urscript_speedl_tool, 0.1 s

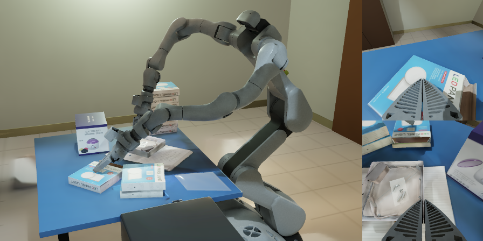R -236 802 1961, -24 87 -44, -87 1 50, 2. L -378 818 1601, -74 68 0, -1 -1 100, 0. Camera 872, 0 34 94, 100 0 0

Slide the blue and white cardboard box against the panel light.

speedl(in_tool([0.000, 0.000, 0.000, 0.00, 0.00, 0.00]), a=5) # right
rq_move(255) # right
speedl(in_tool([-0.007, 0.002, 0.010, 0.00, 0.00, 0.00]), a=5) # left
rq_move(255) # left
